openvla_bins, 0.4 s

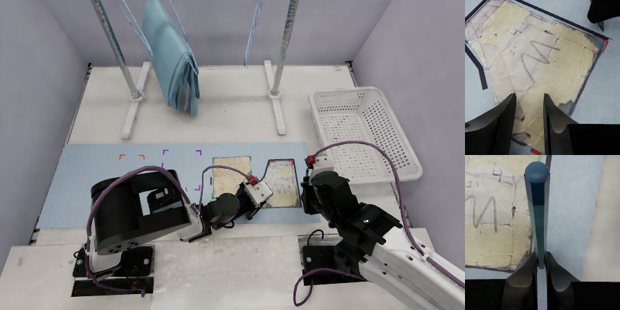R 220 124 676, -12 -24 96, 99 -15 9, 7. L 96 124 689, 82 -33 47, 52 76 -38, 24. Camera 692, 3 -44 -90

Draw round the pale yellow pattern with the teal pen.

125 117 114 142 123 128 0 128 128 127 128 128 128 67
